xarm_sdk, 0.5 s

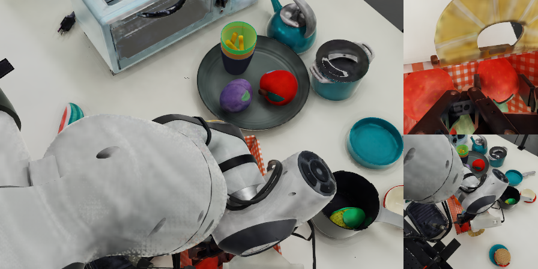R 419 -104 48, -40 15 -90, -74 52 42, 49. Camera 280 -258 960, 28 35 -89, 78 -63 0
arm.set_servo_cartesian([419.2, -104.0, 47.8, 155.0, -5.5, -122.5])
arm.set_gripper_position(475)

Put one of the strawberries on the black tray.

arm.set_servo_cartesian([418.5, -105.1, 43.4, 156.8, -5.4, -122.7])
arm.set_gripper_position(95)
